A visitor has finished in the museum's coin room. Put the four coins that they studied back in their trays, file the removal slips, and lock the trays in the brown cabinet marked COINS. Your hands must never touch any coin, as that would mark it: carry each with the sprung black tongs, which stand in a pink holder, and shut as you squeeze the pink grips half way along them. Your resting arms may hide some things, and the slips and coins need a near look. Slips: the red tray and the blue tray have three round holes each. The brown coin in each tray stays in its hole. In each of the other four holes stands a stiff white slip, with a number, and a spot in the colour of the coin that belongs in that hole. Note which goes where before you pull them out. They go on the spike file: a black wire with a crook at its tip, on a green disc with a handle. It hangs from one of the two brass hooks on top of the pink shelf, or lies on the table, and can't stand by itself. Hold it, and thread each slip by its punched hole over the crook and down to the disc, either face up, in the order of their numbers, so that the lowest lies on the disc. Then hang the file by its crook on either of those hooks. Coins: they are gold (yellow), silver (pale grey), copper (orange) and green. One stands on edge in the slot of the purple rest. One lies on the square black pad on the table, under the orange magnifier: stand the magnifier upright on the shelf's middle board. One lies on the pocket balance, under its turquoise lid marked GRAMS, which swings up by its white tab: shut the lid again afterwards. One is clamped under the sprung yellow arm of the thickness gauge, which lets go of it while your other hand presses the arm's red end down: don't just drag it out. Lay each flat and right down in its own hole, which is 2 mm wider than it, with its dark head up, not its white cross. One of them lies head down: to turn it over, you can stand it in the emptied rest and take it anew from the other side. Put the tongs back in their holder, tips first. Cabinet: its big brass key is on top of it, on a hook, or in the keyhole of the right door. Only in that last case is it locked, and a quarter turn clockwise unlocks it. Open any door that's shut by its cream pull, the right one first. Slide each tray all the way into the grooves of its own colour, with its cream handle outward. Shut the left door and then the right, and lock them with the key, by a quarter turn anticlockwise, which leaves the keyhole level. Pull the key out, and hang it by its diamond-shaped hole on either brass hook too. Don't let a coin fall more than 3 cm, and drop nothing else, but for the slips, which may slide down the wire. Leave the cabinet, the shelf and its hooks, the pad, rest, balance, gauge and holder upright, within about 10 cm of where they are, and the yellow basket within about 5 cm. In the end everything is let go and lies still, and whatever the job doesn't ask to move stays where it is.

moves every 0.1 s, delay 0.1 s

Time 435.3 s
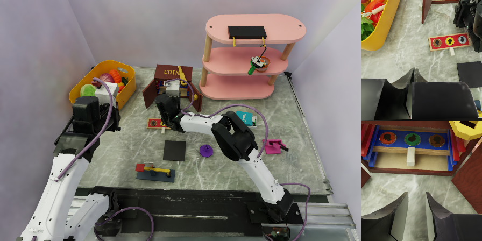C557 R494691410508526596600494493026 L444655358516550585599498483000

R518456489501498503500 L509510504500499500514
R520459487500497502500 L518521509501498500509
R524458483499495501500 L526532513501497500509
R521463486499496500500 L519527512501496499500
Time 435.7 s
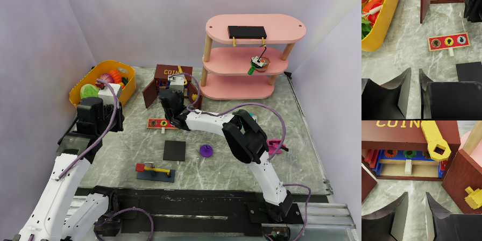C557 R497681406506524597600497495026 L449660359517550585598498481010

R525461486500495500500 L516524516503493499508
R529465485499495499500 L516520519506491498508
R535471480497494498500 L522526520506492498506
R528474485498495499500 L518521516504494498500
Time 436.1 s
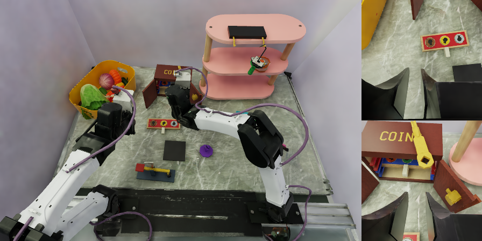C557 R503670402502524597600498499026 L456669361514551585599499484017

R529472484499494500500 L516519517505492498509
R531475481498493499500 L518518519507492498509
R537479476497492497500 L525526519506493498507
R530481482498494498500 L518522514504494498500
